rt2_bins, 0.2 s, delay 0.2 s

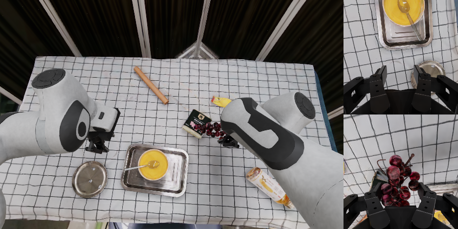R 468 -219 127, 6 34 -94, -98 19 1, 60. L 408 188 165, -17 -13 -98, -98 16 15, 47. Camera 250 -26 858, 36 0 -93, 4 -100 2

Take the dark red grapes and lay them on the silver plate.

0 128 151 128 128 128 128 196 135 116 130 122 126 134 84
